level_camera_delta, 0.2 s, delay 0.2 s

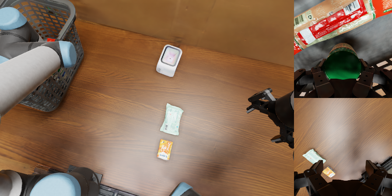R 309 495 107, -1 100 -2, 54 -1 -84, 85. L -404 720 403, -1 100 0, 68 1 73, 63. Camera 820, 0 94 34, 100 0 0

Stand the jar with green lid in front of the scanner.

R500500500 L494404502500500500460
